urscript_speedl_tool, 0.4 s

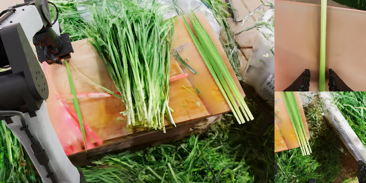R 279 379 262, 1 89 46, 100 0 -2, 94. L -308 675 457, -5 99 15, 95 0 31, 24. Camera 688, -9 89 44, 99 10 0

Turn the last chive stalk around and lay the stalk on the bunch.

speedl(in_tool([0.000, 0.000, 0.000, 0.00, 0.00, 0.00]), a=5) # right
rq_move(0) # right
speedl(in_tool([0.001, -0.001, 0.000, 0.01, 0.02, -0.01]), a=5) # left
rq_move(246) # left
